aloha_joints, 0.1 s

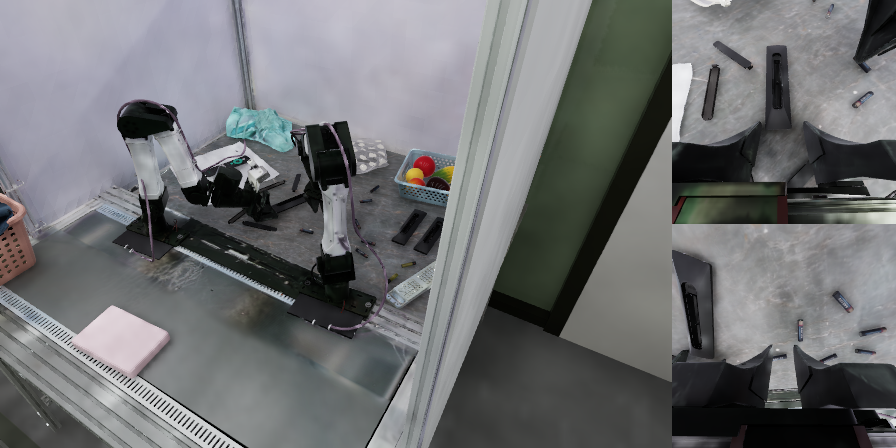R joints 39 95 63 -45 15 46, 260 -127 58, 32 -7 -94, -17 -99 2, 31. L joints -61 94 16 51 -27 -12, 229 47 23, 79 -47 -39, -51 -86 0, 70. Camera -712 -644 902, 70 33 -64, 43 -90 0
[-1.059, 1.640, 0.282, 0.895, -0.469, -0.210, 0.78, 0.675, 1.664, 1.106, -0.788, 0.255, 0.802, 0.34]

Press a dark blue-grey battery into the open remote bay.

[-1.049, 1.681, 0.284, 0.949, -0.478, -0.206, 0.79, 0.640, 1.578, 1.004, -0.703, 0.231, 0.697, 0.35]
